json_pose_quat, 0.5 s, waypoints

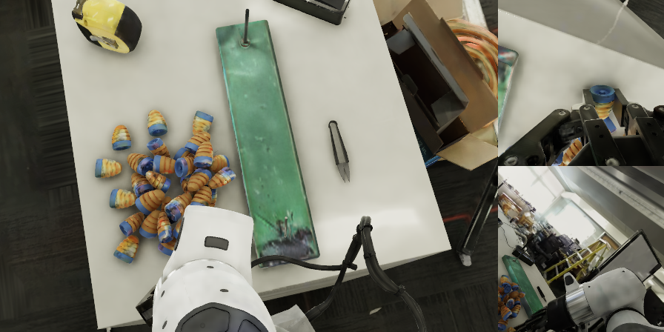R 518 217 17, 25 15 -96, -49 87 0, 25. Camera 462 148 700, 26 -2 -97, -8 -100 0
{"arm": {"position": [0.518, 0.217, 0.017], "rotation": [0.142, -0.253, 0.956, 0.039], "gripper": 0.025}}

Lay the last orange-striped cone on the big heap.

{"arm": {"position": [0.508, 0.208, 0.067], "rotation": [0.146, -0.252, 0.956, 0.039], "gripper": 0.038}}
